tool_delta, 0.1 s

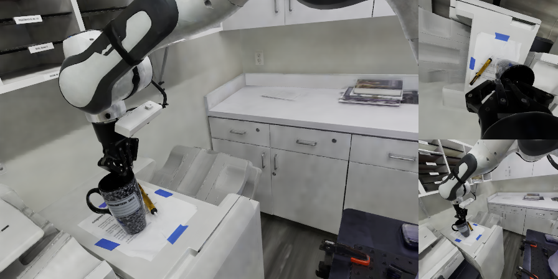R -257 368 564, 2 100 -1, -35 0 -94, 7. Camera 508, -6 46 89, 99 13 0

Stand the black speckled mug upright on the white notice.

R484501492500498500493
